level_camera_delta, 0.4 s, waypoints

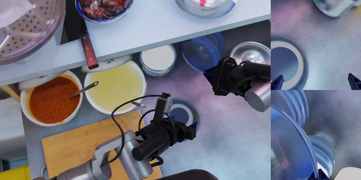R 243 909 422, -31 80 52, -19 48 -85, 3. L 159 924 258, 61 59 53, 79 -50 -36, 83. Camera 1084, 0 93 37, 100 0 0

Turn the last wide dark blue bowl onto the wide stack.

R518515574505504468497 L499551529516501545502
